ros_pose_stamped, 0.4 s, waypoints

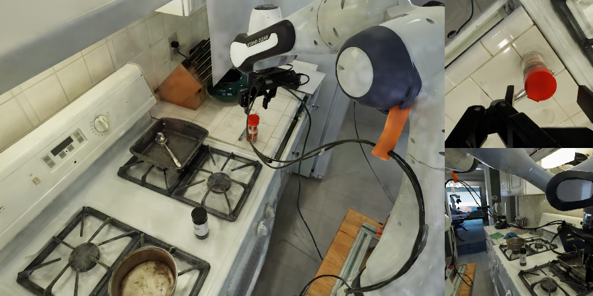R 542 -328 161, -1 0 -100, 46 89 0, 72. Camera 155 390 777, 42 -57 -71, -80 -60 0
pose: {position: {x: 0.5423, y: -0.3276, z: 0.1611}, orientation: {x: -0.234, y: -0.972, z: -0.001, w: 0.003}}
gripper: {position: 0.0720}

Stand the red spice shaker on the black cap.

pose: {position: {x: 0.5500, y: -0.3303, z: 0.1142}, orientation: {x: -0.239, y: -0.971, z: 0.001, w: -0.003}}
gripper: {position: 0.0723}
